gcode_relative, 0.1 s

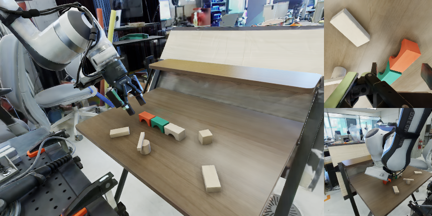R 575 88 62, 19 -43 -88, 91 41 0, 70. Camera 283 -398 334, 57 69 -45, 74 -67 -10

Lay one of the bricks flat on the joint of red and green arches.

G91 G1 X-10.4 Y0.0 Z-2.6 A3.0 B2.2 C5.0 S69.5
